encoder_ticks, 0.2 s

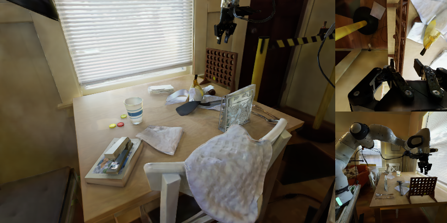R joints 2 35 -30 -76 18 116 -8, 717 -257 294, 16 -7 -99, 33 94 -1, 47. Camera 167 734 441, 64 -61 -47, -71 -70 -6
2071,2449,1705,1189,2257,3373,1952,47

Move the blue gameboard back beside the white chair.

2072,2450,1707,1176,2261,3387,1947,48
